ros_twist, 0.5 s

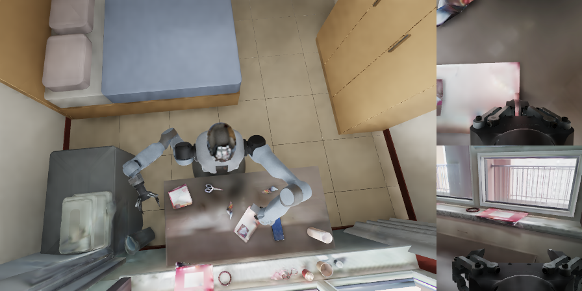R 303 -458 271, 90 34 -26, 36 -93 2, 103. L 398 236 18, 0 0 -100, -73 68 0, 8. Camera 259 -37 1634, -24 2 -97, 10 100 0

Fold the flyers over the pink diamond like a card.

right_twist: {linear: {x: 0.000, y: 0.000, z: 0.000}, angular: {x: 0.00, y: 0.00, z: 0.00}}
right_gripper: {position: 0.103}
left_twist: {linear: {x: 0.043, y: -0.039, z: 0.134}, angular: {x: 0.01, y: 0.00, z: 0.00}}
left_gripper: {position: 0.000}
